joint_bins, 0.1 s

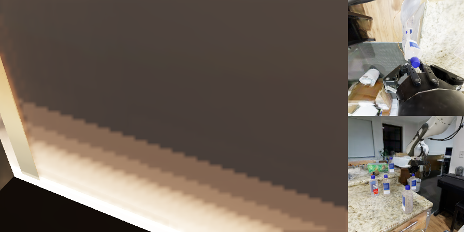R joints -2 17 -9 -116 8 144 -15, 637 -115 133, 20 -1 -98, 0 100 -1, 30. Camera 129 945 849, 31 -68 -66, -91 -41 0

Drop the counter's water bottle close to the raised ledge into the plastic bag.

128 129 128 128 128 129 128 1
